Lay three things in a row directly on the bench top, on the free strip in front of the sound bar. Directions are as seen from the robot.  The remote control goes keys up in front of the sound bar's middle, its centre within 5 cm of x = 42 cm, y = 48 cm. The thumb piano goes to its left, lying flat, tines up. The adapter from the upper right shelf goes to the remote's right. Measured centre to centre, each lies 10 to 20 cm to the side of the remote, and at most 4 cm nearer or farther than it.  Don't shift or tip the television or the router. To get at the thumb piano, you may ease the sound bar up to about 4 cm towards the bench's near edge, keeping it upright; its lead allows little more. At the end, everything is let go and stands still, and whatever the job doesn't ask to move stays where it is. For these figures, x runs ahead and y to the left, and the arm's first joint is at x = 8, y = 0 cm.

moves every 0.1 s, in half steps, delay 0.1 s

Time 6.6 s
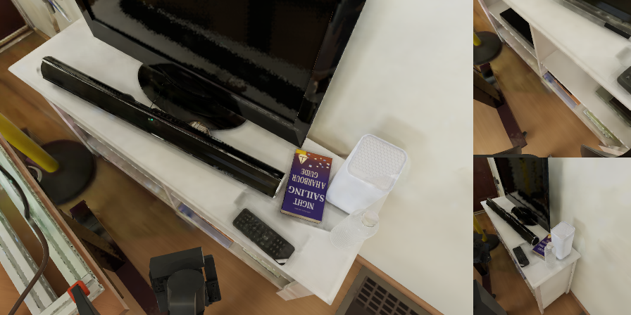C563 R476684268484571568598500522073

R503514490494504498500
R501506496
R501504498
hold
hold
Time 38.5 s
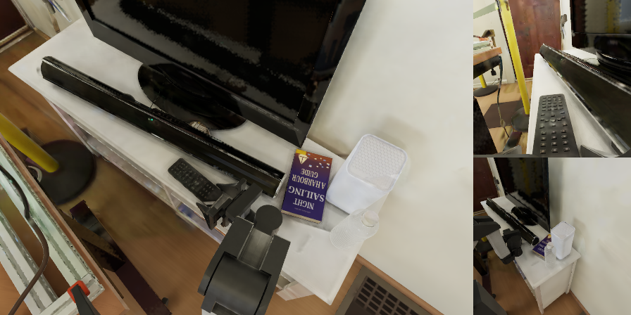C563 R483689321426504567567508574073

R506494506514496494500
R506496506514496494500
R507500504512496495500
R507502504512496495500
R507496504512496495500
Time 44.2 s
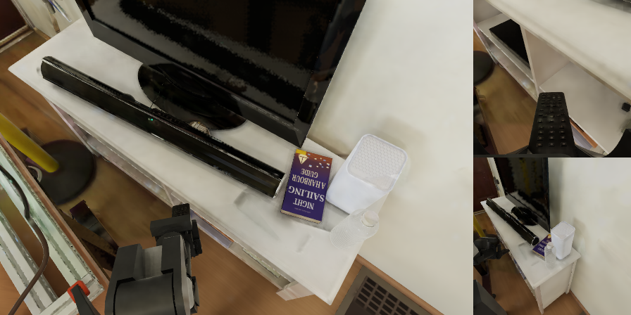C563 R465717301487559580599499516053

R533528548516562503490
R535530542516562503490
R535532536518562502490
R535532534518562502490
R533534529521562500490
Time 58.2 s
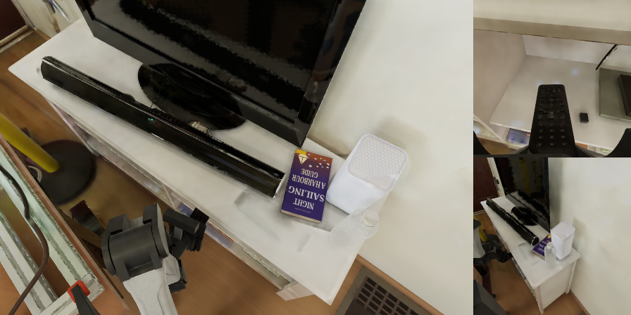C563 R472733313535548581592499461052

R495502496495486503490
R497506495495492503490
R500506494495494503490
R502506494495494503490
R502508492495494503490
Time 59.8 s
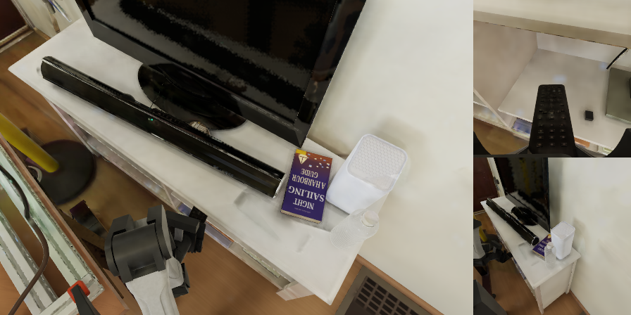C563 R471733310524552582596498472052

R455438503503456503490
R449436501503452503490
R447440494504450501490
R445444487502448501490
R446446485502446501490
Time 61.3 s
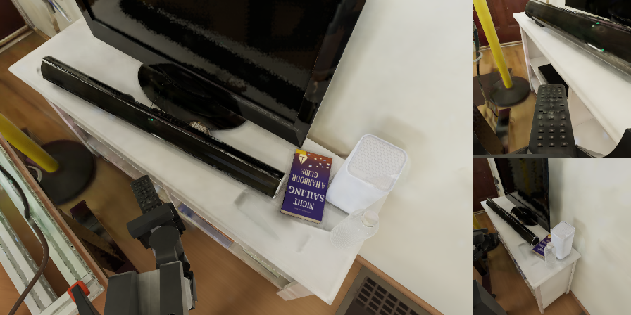C563 R449694308451535580585499553052

R468434561510450514490
R478448571508456513490
R487466567505462512490
R489494555495468509490
R495520551487472508490
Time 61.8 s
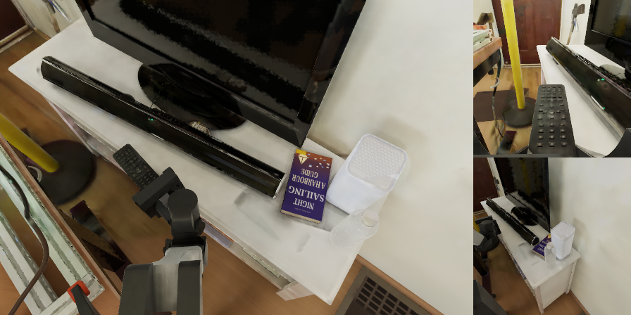C563 R448678325432518571571495570052

R499526556485476508490
R502526553486480506490
R501526549488484505490
R498528546488486505490
R492544539486488504490
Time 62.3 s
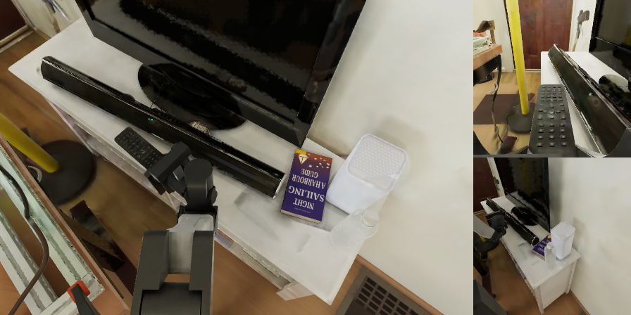C563 R450677338424515564564496577052

R490558532486490504490
R491558516484492503490
R491558508486494504490
R491550508489494503490
R492542512493496502490
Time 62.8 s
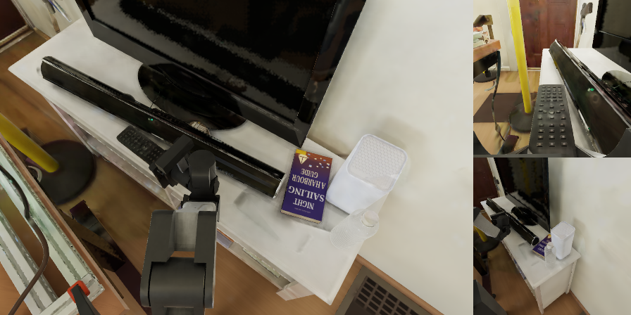C563 R449683343422516560561499579052

R491536514495496503490
R493526510
R493522510
R491522510
R490526512
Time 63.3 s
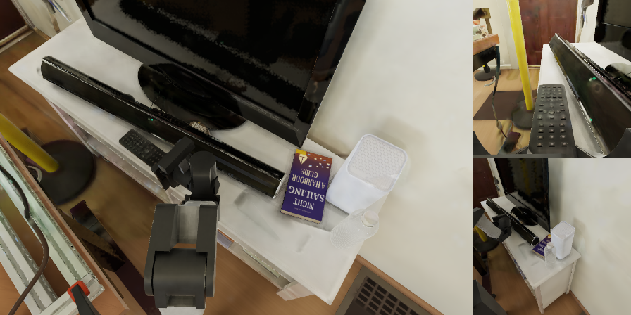C563 R449688343422517560561501580052

R491530510
R491526508
R489520507
R489512507
R489512507
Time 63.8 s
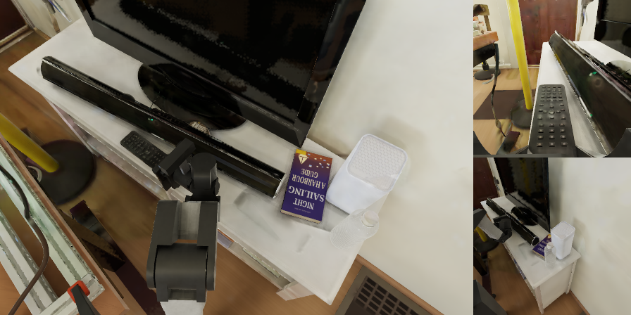C563 R449690344421517560561501580052

R489512507
R489512507
R491512503
R494508498
R497504497
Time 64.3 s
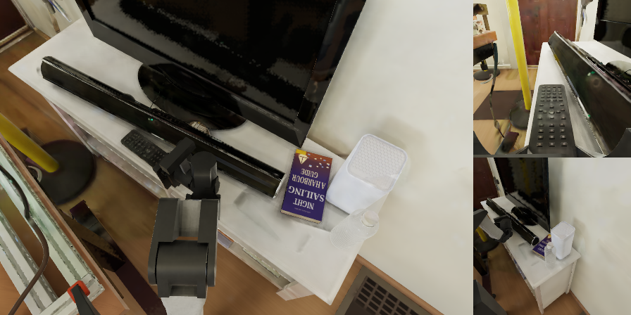C563 R449691345421517559560501580052

R497504497
R498504499
R498504499
R499504497
R499504497
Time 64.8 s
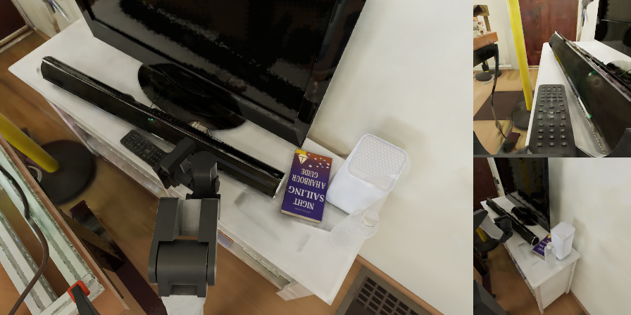C563 R448691345421516559560502580052

R499504497
R499504497
R499504497
R499504497
R499504497
R499504497
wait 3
R499504497
hold
hold
R501502498500500500514
R501502498500500500513
R501504498500500500513
hold
hold
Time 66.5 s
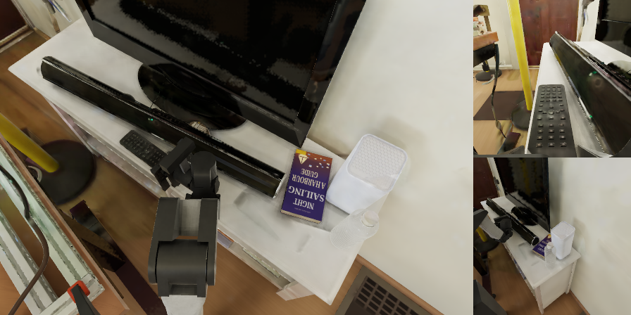C563 R448692345421516559560502580065

hold
hold
R514488490
R527474479
R541462469
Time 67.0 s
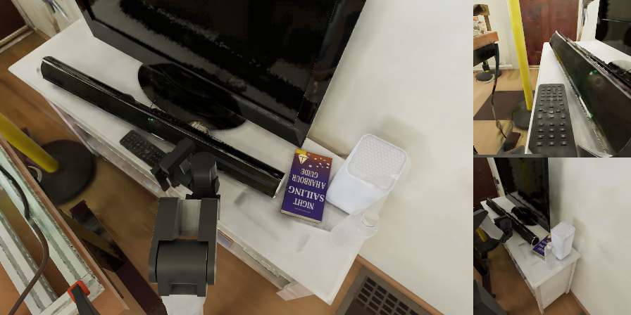C563 R448692344421517558559502580065

R552444468
R553434452498508493500
R546430439494514486500
R529444448494510486500
R523460448491520481478
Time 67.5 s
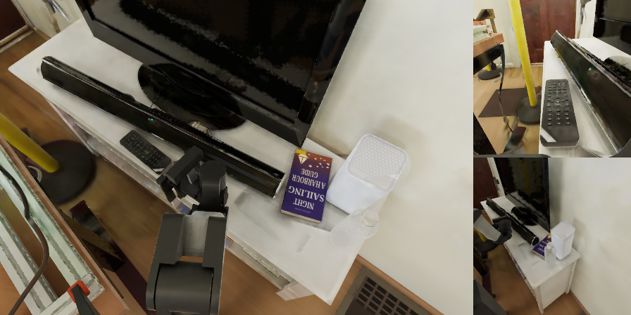C563 R454684333422520560561503579065

R518482436484530478478
R518498436481530481489
R509510446486536483508
R509526457490546486500
R512546449489556488500
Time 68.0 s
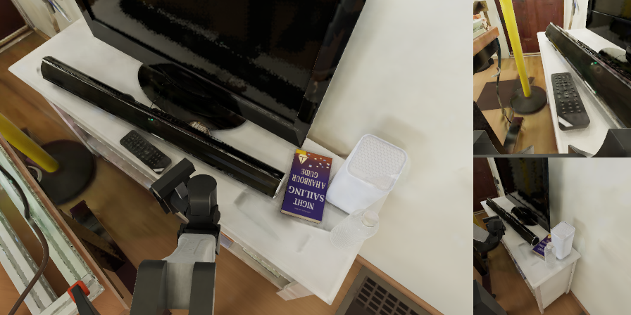C563 R455683323433531568572503570042

R515542459495562490500
R526526483505566491500
R537516503511570493500
R546524513512570495500
R551540510508572496500
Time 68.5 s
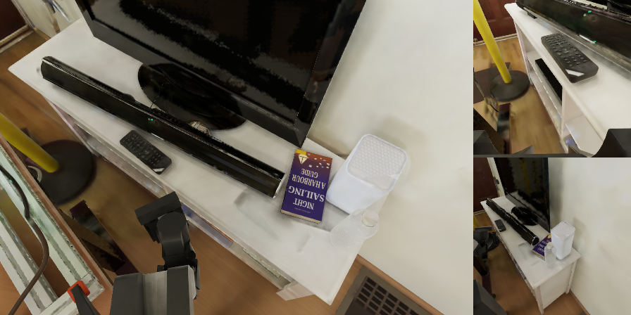C563 R453698311457542580589503546042

R558552510506572495500
R560550515507570498500
R564548524511570499500
R566546529513568500500
R549518536516552501500
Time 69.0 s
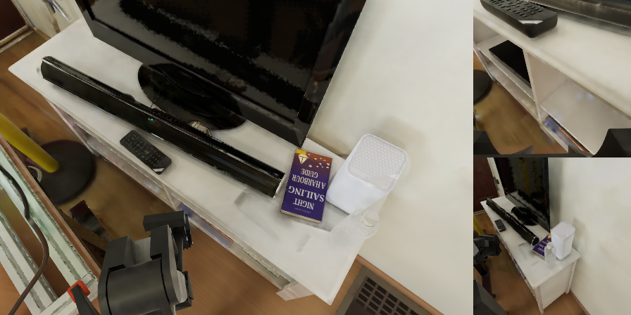C563 R461715307491549586599500511042

R546514542520550502500
R546520542520550502500
R539526535516544501500
R544538526513544500500
R548540528515546500500
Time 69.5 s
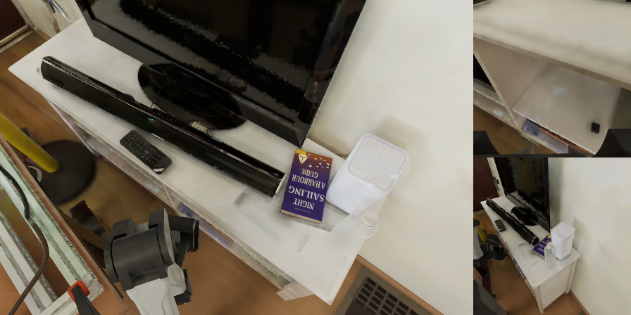C563 R469727310517547587598498482042

R545538529515542500500
R549544526513542498500
R553544525513544498500
R552544527513544498500
R557550524513544498500
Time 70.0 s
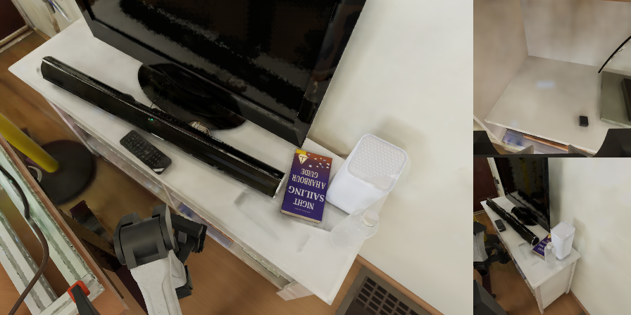C563 R475738313535543583593498463042

R562556522512546495500
R568560517508546494500
R571560514506546494500
R568558511502542492500
R563556505500538494500
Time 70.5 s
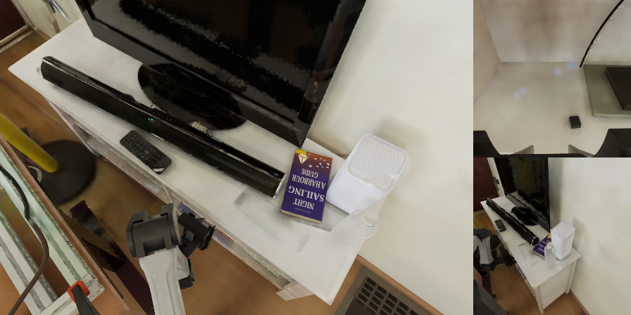C563 R484751319554536576581502441042

R549542497495530494500
R546534494494526494500
R541530496495524494500
R540532500495522494500
R539530496494520494500
